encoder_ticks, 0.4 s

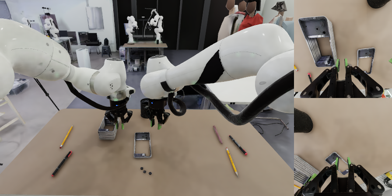R joints 23 27 11 -94 -6 120 73, 571 -46 81, 0 -1 -100, -57 -82 1, 31. L joints -21 20 -4 -105 4 126 -28, 578 138 69, 1 1 -100, 2 -100 -1, 18. Camera -104 -9 585, 89 1 -46, 1 -100 0
2313,2354,2170,983,1980,3418,2874,31,1811,2273,1998,852,2089,3480,1729,18

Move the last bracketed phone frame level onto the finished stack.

2242,2205,2151,797,2019,3464,2778,50,1746,2274,1978,817,2103,3518,1623,18
